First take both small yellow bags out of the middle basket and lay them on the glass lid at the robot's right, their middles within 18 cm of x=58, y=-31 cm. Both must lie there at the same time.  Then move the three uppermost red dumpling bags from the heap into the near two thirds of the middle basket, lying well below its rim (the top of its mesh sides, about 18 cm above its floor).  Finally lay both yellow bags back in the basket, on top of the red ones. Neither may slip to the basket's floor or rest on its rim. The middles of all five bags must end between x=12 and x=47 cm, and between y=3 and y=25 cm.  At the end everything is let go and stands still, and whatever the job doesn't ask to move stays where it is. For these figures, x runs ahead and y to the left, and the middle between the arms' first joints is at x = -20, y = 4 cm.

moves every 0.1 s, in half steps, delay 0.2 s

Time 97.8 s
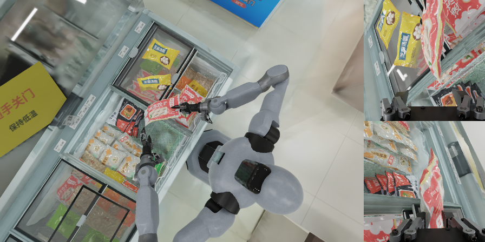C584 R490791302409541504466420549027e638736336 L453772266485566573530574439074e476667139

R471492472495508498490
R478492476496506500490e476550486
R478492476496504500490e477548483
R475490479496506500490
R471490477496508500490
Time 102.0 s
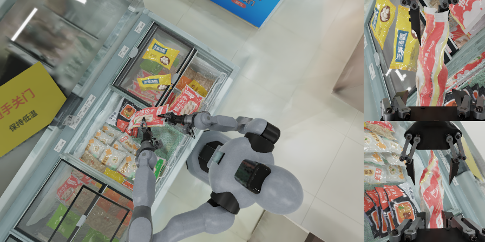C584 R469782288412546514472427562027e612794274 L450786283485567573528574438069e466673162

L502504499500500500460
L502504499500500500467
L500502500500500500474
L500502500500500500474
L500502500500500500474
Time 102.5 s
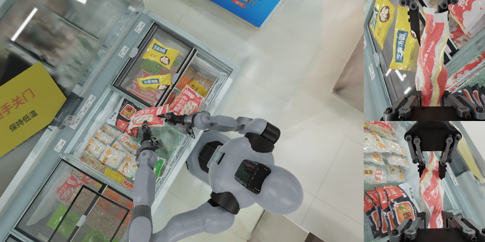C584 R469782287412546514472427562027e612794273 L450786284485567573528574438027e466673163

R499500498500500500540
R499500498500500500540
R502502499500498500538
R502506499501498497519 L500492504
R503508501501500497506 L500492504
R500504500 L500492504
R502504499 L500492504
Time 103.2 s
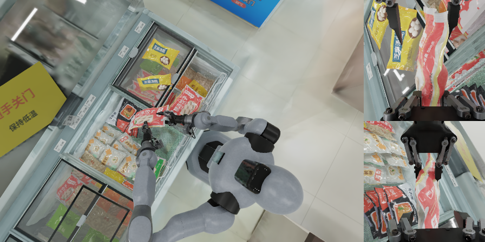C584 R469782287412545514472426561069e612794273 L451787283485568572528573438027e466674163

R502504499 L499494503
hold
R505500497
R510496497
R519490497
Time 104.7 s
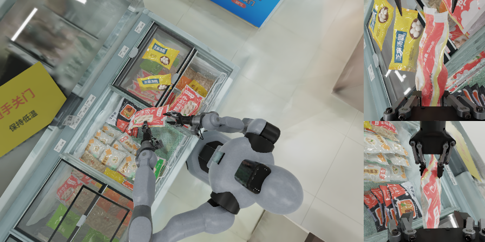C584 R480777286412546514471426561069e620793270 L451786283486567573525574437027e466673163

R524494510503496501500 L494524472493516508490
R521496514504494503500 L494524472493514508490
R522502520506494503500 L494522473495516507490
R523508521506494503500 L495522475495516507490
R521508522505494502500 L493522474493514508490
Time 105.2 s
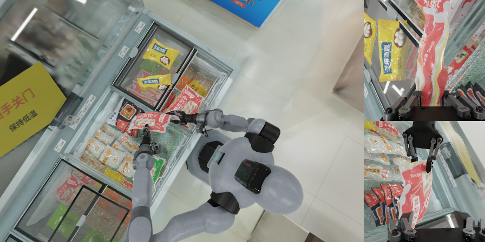C584 R485776287411544511470425559069e627791270 L452791278493570571511572431027e467673162

R520508523505494502500e540480523 L494522473493516508490
R520508523505492502500e542478527 L497520474495518507490
R522512524505492502500 L494522473495516507490
R521510525505494502500 L494524473493514508490
R522512524505494502500 L496524472493516508490
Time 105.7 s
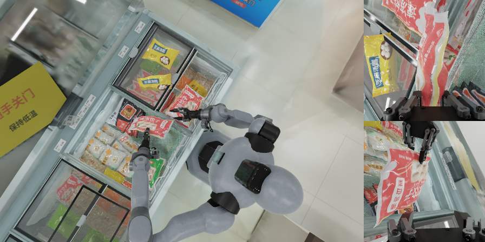C584 R491778292409541506467421552069e638786274 L453796272500572569492569428027e467672163

R521510525506494503500 L497524474493516508490
R522512527507494501500 L494524473493516508490
R522512524505492502500 L496524472495516507490
R520510523505492502500 L497526474494514506490
R521514525505494502500 L496530477494512506490
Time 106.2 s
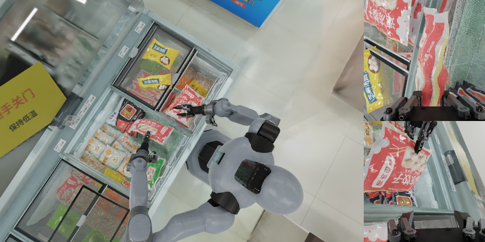C584 R496780297408539501466418545069e646781276 L453800266505576565476564427027e467672164

R520510523505494502500 L498528480496512505490
R522512524505494502500 L500530479496512505490
R516508521505494502500 L499526482496508505490
R518510520504494500500 L499528489
R519508522505494502500 L500530496
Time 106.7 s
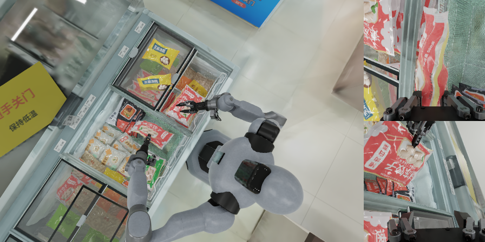C584 R501783302407537496464415539069e652777277 L453806262509578562464561429027e466674166

R521510525505494502500 L503536496498500501490
R521512522505492502500 L504536498
R520512523505492502500 L503534501498502501490
R521512525505494502500 L503532501
R521510525506494503500 L501532502
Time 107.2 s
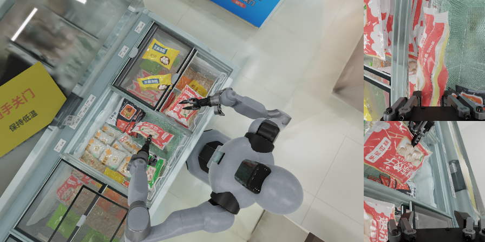C584 R505785306407536491463413532069e657773280 L454812261509579561462559429027e464677169

R517508518504494503500e514482513 L502528499
R518510520503494501500e513482516 L502528499
R519510522505492502500 L502530504
R521512525505494502500 L504534503
R520510523505494502500 L504534503
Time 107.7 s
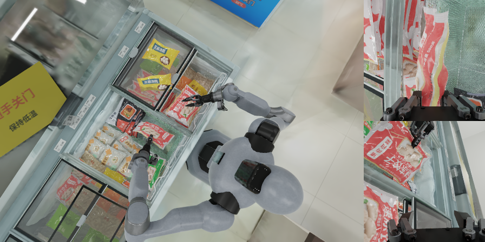C584 R509787310407534487463411527069e660769282 L454818262510579561461559429027e463681171

R521510522505492502500 L503534501
R520510523505492502500e517468532 L504534503
R521510525505494502500e520462537 L504536503
R519510517504494500500 L503528501
R519510517504494500500 L503528501
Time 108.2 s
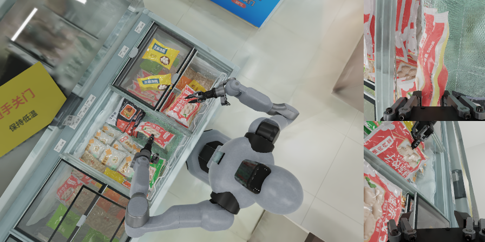C584 R515789316407533481464409519069e663764287 L455826263510579561461559429027e461687175

R518508520505494502500 L502530504
R520512523506494503500e517458539 L504534503
R520512523506492503500e518446549 L503536501
R524518519506490499500 L503534501
R522516520504492500500 L504534503
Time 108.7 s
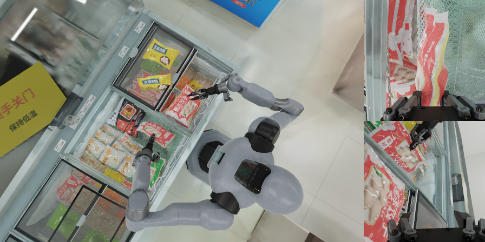C584 R518790320407531478466407513069e665758292 L456832263510579561461559429027e460692178

R522512524505492502500e506462536 L504534503
R516508521504494503500e508450544 L503528501
R518514515504494500500 L503528501
R520514516504492500500 L501530502
R520512521505492502500e501426559 L503534501
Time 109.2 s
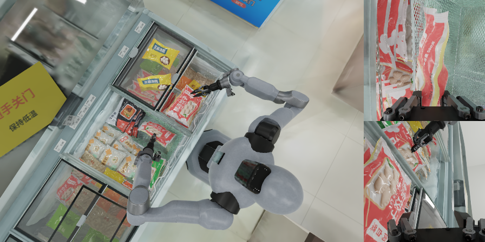C584 R524793325409531472466406505069e667747303 L457839264510579561461559429027e460698181

R522516520506492499500 L502536499
R526520518504492498500 L501536502
R522514520505492502500e486438549 L501534502
R523518521507492501500 L501534502
R519516514504494498500 L502528499
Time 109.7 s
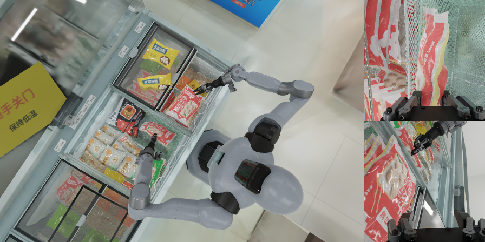C584 R529795330411530467469405499069e666734313 L457847265510579561461559429027e460704184

R518512515503494501500e482460533 L502528499
R518512515505492502500e477454538 L503532501
R524522519506492499500 L503536501
R521518518504492500500 L502536499
R518512520503492501500e471462534 L500534500
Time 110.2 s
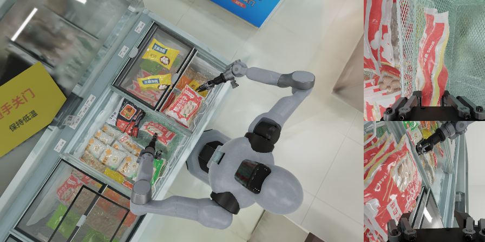C584 R533798334413531462470405492069e661724322 L458853265510579561461559429027e460710186

R519510522505492502500e462450544 L503534501
R518516515506494499500 L503528501
R516522509502496499500 L503528501
R510520506500496500500e475490521 L500530500
R509522509502496499500e481502515 L503534501
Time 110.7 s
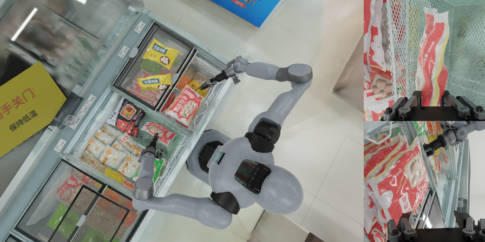C584 R538800338415531458472405487069e656718329 L458860266510579561461559429027e461716188

R511522508502494499500 L504536498
R510520506501494502500 L504536500
R507518508e492526502 L504534500
R504514507501498502500e486508508 L503534501
R505516504500496500500 L503534501
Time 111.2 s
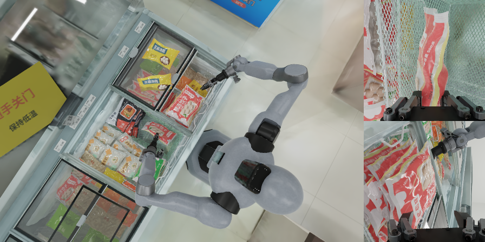C584 R541806339417531454473405485069e654722330 L458868266510579561461559429027e462724190

R503514505 L502536499
R502512504500498500500e488508507 L504534500
R504512503e483500511 L504534500
R505512504500496500500 L504534500
R505514502 L503534501
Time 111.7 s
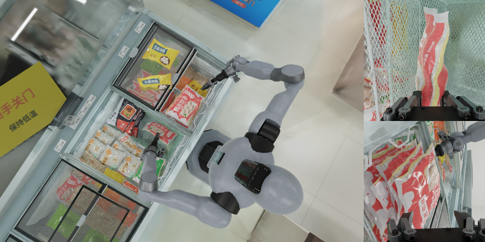C584 R542810340418531452473405484069e652725331 L459875267510579561461559429027e464731192

R501512502501498502500e488508507 L503532501
R501508502e487496509 L503522501e506524490
R501506502 L504520498e505524488
R501504502500498500500 L501522497
R501506502 L500526496
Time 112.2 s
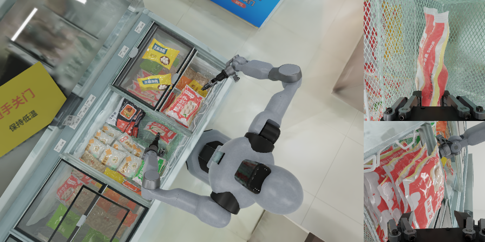C584 R543813340419531450474405483069e649727332 L459881267510579561461559430027e467737193

R499506503 L504524498
R500506500e487494509 L504520500
R500504500e486490512 L504518500
R503504501500498500500 L504518500
L503516501
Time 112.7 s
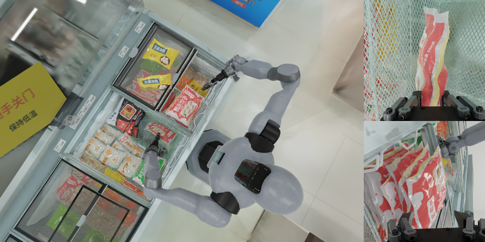C584 R544815340420531449474405483069e648727332 L459885267509579561461559429027e469742192

R500502500 L503516501
R499504498 L503514501e506518490
R499504498 L504514500e505518488
R499502498500498500500e489496508 L503514496
R499502498e487494509 L503516496
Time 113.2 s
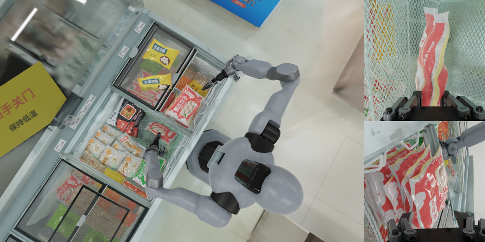C584 R544816341420531449474405483069e647727333 L459888268510579561461559430027e470745192

L504514498
R501504502 L504508500
R501506502500498500500 L504504500
R502508499 L504504498
R498504501 L504504498
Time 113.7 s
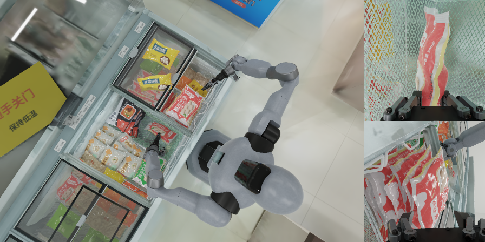C584 R545816341421532448474405482069e646727334 L459890267509579561461559429027e471747192

R500506500498498501500e486500508 L504504498
R499506498e485498510 L502504499e500506488
R500506500 Le499506487
hold
hold
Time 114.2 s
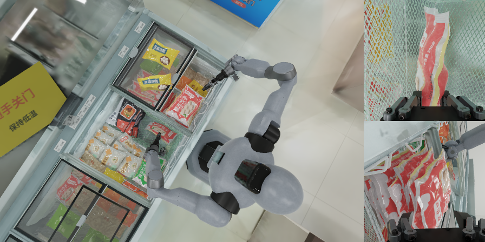C584 R545818341422531446474405483069e644728335 L460890267510579561461559429027e471748191

hold
hold
hold
hold
hold
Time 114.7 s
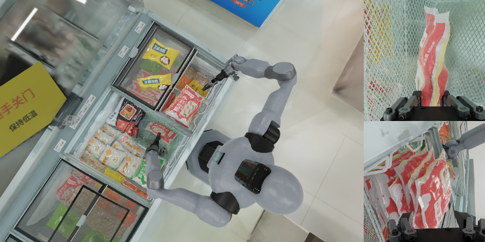C584 R545818341422531446474405483069e644728335 L460890267510579561461559429027e471748190

hold
hold
R492504493 L501508502
R482508487 L501518502
R476508481 L503522505498502501490
R475504479 L503522505
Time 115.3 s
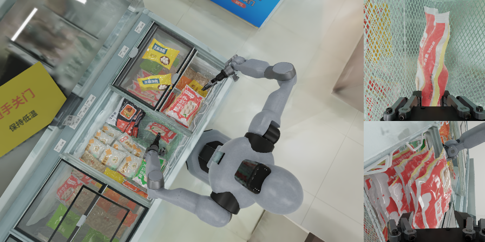C584 R545818341421531447474405483069e644728335 L459891267509579561461559429027e471749190

R477504483501498502500 L503522505
R476500481 L503516505499500503540
R476496481e492492507 L504512507497500504540
R474490482e491488509 L505508509496500502540
R479494482 L503510505496500502538
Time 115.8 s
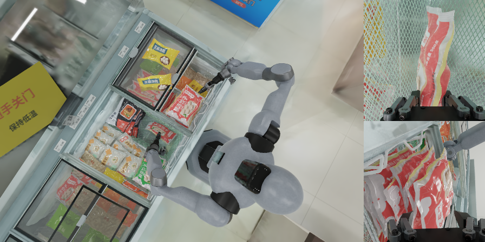C584 R539821336422531446474405483069e643731335 L459896268508580560460558429031e475753192

R479494482 L503510505496500502525e504508495
R482494485 L503508501496500502514e502508492
R485492485 L497512490494498506500
R484490488 L493520479490498510500
R482488485 L495522475488498511500
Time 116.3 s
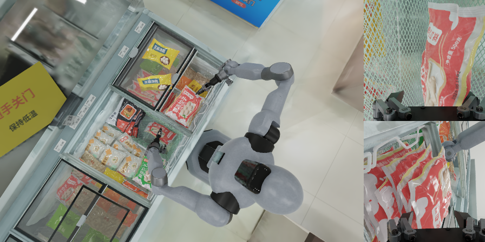C584 R534820333422532446474405482070e641729336 L458897271505581558459555427089e476755193

R483486486 L494522476487500509500
R484486488e492488507 L498518480489500508500
R484488491e492488507 L495518482487500509500
R485490490 L495520478485500510500
R487490489 L494520481487500509500e504508498
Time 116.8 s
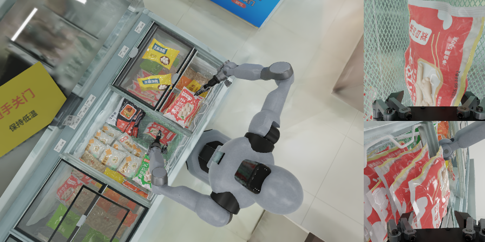C584 R531818330422531446474405482070e641729337 L455902265496587550457543421089e476755193

R487490489 L496520480487500509500e505510497
R488490491 L497518481490500508500
R485488490 L498516483489502506500
R485486490 L499514482489502504500
R484484488 L499512485489500506500
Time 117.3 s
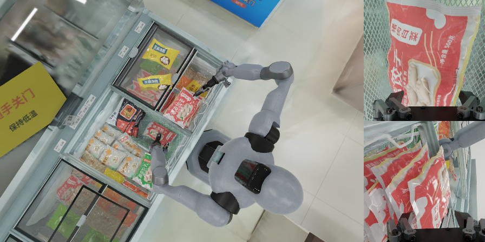C584 R529819329422533447473406482071e640728337 L452906261488591540454531417089e477756194

R483482489 L498512483489500506500
R482482487e492492507 L502512487490502503500
R482480487498500505500e490492508 L502512487492502502500e506510494
R481480486497500506500 L499510487493502504500e504512491
R481480483497498506500 L500508488495500503500
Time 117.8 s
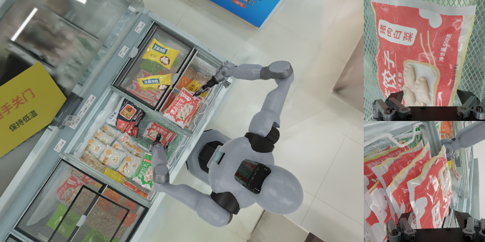C584 R529819329422534447472406481071e640727338 L451907258485593534453523415089e478756197

R481480483497498506500 L501508490494500501500
R479480482496498505500 L501508493494500501500
R478480480496498505500 L503506494495502503500
R474476478495498507500 L503506494
R474476478495498507500 L506506494
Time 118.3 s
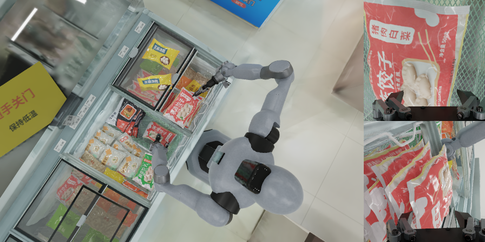C584 R528819329422535448472406480072e639726338 L449909256482594529453517414089e479757196

R473476476495498507500 L504506491
R470474475495498507500e489498506 L506506490e501508486
R470472475495498507500e488496507 L506506490e502510483
R468470472493498508500 L506506490
R466468471494498510500 L507506492
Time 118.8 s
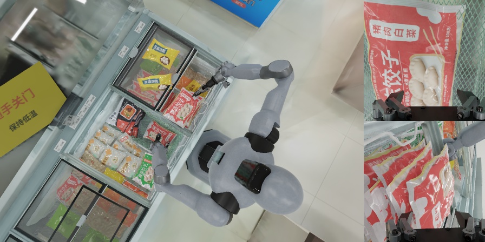C584 R528820329423536448470407480072e639726338 L449909257481594528451516414089e479758196

R468468472494498510500 L506504494
R467468468494498510500 L504502498
R464466467492498511500
R464466467492498511500
R467466468491498509500
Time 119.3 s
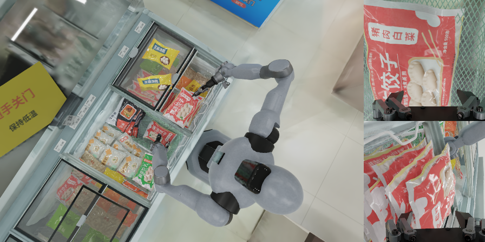C584 R528820329423537449470407479073e638725339 L450910256482594528451516414089e479759195

R467466468491498509500
R467466468492496511500
R468466467492496511500
R468466467492496511500
R467466468492496511500
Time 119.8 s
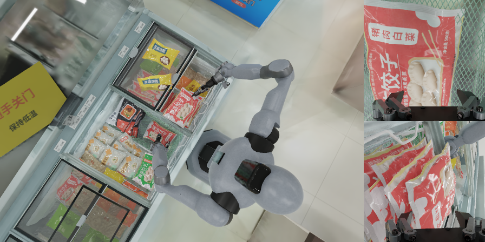C584 R527820329422537449469407479073e638725339 L450910255482594528451516414089e478758194

R467466468492496511500
R468466467492496511500 L501460502
R468466467492498511500 L503420505500498500500
R467466468492498511500 L501392515
R467466468491496512500 L507388517
R468466467490496510500 L510384510
R467466468491498509507 L507380508
